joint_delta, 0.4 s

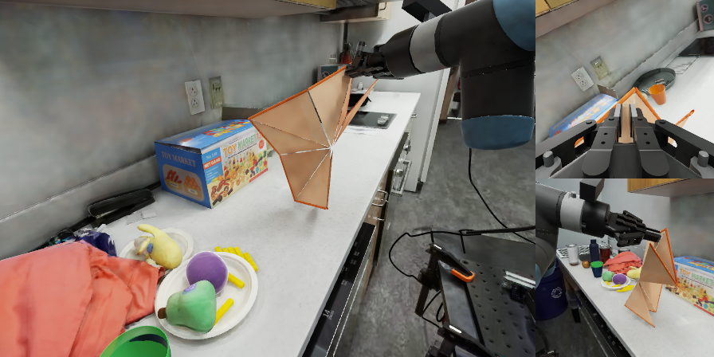R joints -210 -107 136 -194 -103 28, 453 -171 340, 70 -66 -26, -70 -58 -40, 8. Camera 422 457 402, 32 -83 -46, -94 -33 -5

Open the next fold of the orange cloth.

R537514547349458476492
